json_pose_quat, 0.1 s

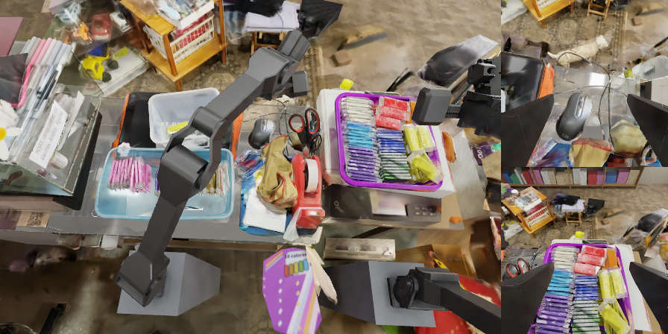R 356 -299 359, 76 1 -65, 1 -100 0, 86. L 501 34 167, 48 0 -88, 16 -98 9, 84. Camera 15 80 790, 38 0 -92, 4 -100 2
{"right": {"position": [0.356, -0.299, 0.359], "rotation": [0.004, -0.909, -0.006, -0.416], "gripper": 0.086}, "left": {"position": [0.501, 0.034, 0.167], "rotation": [0.024, 0.965, 0.091, 0.246], "gripper": 0.084}}

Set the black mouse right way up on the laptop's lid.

{"left": {"position": [0.503, 0.035, 0.128], "rotation": [0.021, 0.972, 0.102, 0.209], "gripper": 0.085}}
